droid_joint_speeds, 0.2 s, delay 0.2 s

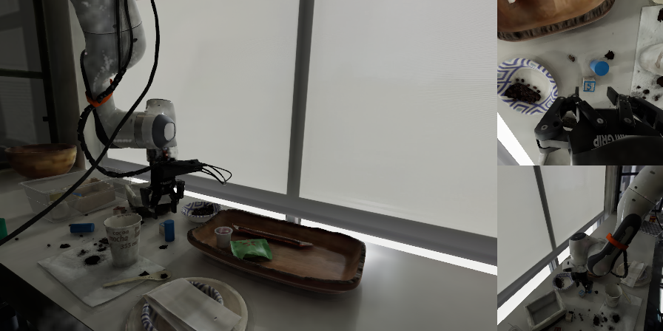R joints 1 29 15 -119 -15 148 -53, 559 166 68, 0 0 -100, -98 19 0, 64. Camera -5 -461 419, 84 49 -23, 51 -86 3

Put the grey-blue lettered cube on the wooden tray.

[0.11, 0.20, -0.11, 0.11, -0.09, 0.11, 0.21, 0.28]
